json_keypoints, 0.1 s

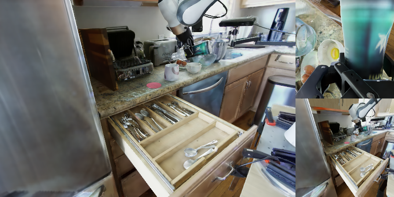R 544 -172 179, -16 -64 -75, -38 74 -55, 62. Camera 152 650 340, 61 -65 -46, -74 -67 -4
{"arm": {"points": [563.5, -95.3, 269.1, 559.8, -202.9, 201.9, 528.7, -141.7, 156.2]}}

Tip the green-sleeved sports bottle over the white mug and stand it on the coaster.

{"arm": {"points": [567.6, -94.6, 271.6, 554.7, -187.7, 194.0, 538.2, -156.0, 170.5]}}
